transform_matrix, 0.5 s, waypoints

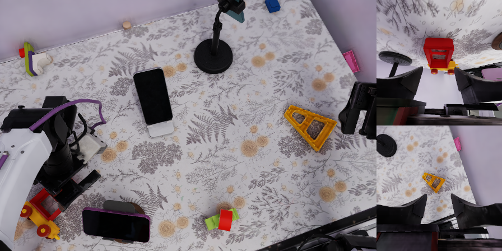R 262 -413 191, 65 -25 -72, -36 -93 0, 71. L 334 264 66, -16 26 -95, -84 -54 -1, 87. Camera 150 -6 772, 32 -10 -94, -31 -95 0
right matrix: 0.672 -0.362 0.646 0.262 -0.264 -0.932 -0.247 -0.413 0.692 -0.005 -0.722 0.191; gripper: 0.071
left matrix: 0.521 -0.839 -0.157 0.334 -0.798 -0.544 0.261 0.264 -0.304 -0.011 -0.953 0.066; gripper: 0.087

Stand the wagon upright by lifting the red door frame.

right matrix: 0.672 -0.361 0.647 0.262 -0.264 -0.932 -0.247 -0.413 0.692 -0.005 -0.722 0.191
left matrix: 0.494 -0.846 -0.198 0.325 -0.798 -0.532 0.283 0.274 -0.345 0.018 -0.938 0.072; gripper: 0.088
